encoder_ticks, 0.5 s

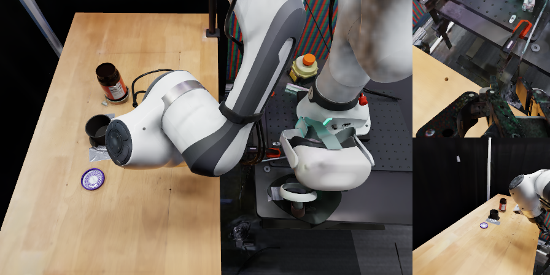R joints 8 15 26 -130 -10 106 7, 304 180 123, -47 -40 -79, -57 82 -7, 30. Camera 320 480 745, 3 -46 -89, -100 -7 0
2134,2215,2343,565,1931,3251,2124,30

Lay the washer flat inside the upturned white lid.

2195,2283,2385,579,1951,3217,2152,30
